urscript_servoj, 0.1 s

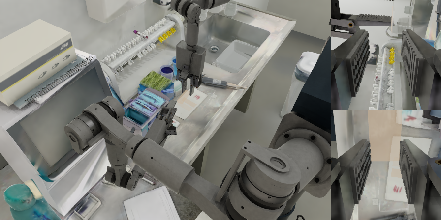R joints -4 82 27 -73 82 96 -18, 406 -52 214, 1 -1 -100, 100 7 1, 25. L joints -4 77 76 -95 76 97 -94, 407 53 206, 22 -98 4, -5 -5 -100, 28. Camera 15 649 961, 39 -55 -73, -82 -58 0
servoj([-0.0708, 1.4337, 0.4771, -1.2708, 1.4286, 1.6743, -0.3072]) # right
rq_move(177) # right
servoj([-0.0693, 1.3457, 1.3276, -1.6496, 1.3246, 1.6865, -1.6351]) # left
rq_move(168) # left

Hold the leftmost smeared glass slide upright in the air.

servoj([-0.0682, 1.4367, 0.4778, -1.2657, 1.4292, 1.6755, -0.3253]) # right
rq_move(191) # right
servoj([-0.0844, 1.3458, 1.3371, -1.6583, 1.3340, 1.6782, -1.6308]) # left
rq_move(166) # left
